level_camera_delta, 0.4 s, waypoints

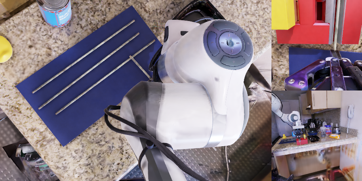R 175 650 95, -1 100 0, -73 -1 -68, 3. Camera 708, 19 98 11, 98 -19 0

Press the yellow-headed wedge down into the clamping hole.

R502502499500500499523
